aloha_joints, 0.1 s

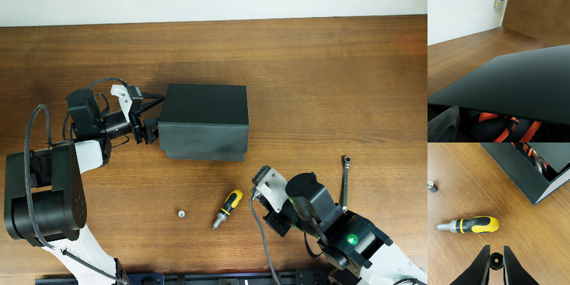R joints 39 47 26 -26 -6 -7, 186 -74 125, 45 51 -73, 75 -66 0, 12. L joints 8 112 47 34 73 16, 402 143 132, 38 -91 -14, -88 -40 24, 76. Camera 28 29 896, 35 0 -94, -3 -100 -1
[0.133, 1.947, 0.827, 0.600, 1.276, 0.273, 0.78, 0.689, 0.818, 0.446, -0.462, -0.104, -0.120, 0.13]

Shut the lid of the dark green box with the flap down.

[0.177, 2.032, 0.794, 0.618, 1.261, 0.322, 0.82, 0.689, 0.818, 0.446, -0.462, -0.104, -0.120, 0.00]
